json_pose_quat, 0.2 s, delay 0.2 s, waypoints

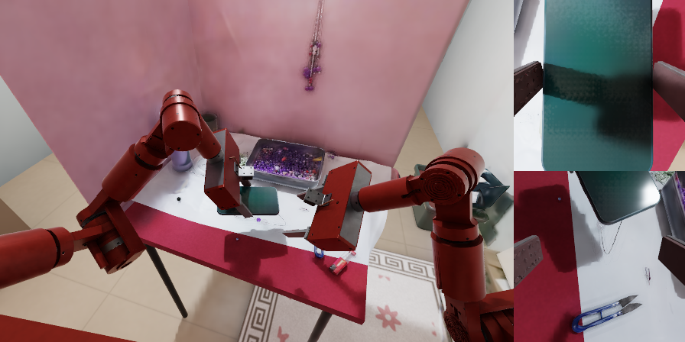R 479 -28 127, 36 56 -75, 93 -25 26, 94. L 523 98 112, 22 -31 -92, -96 -21 -16, 85. Base. Head 8 41. Camera 109 7 575, 74 12 -66, 16 -99 0
{"right": {"position": [0.479, -0.028, 0.127], "rotation": [0.105, -0.716, -0.602, -0.337], "gripper": 0.094}, "left": {"position": [0.523, 0.098, 0.112], "rotation": [0.049, 0.754, -0.627, 0.189], "gripper": 0.085}, "base": [0.000, 0.000, 0.000], "head": [0.144, 0.720]}

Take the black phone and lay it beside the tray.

{"right": {"rotation": [0.104, -0.715, -0.603, -0.339]}, "left": {"position": [0.509, 0.058, 0.111], "rotation": [0.060, 0.671, -0.713, 0.196], "gripper": 0.044}, "head": [0.144, 0.717]}
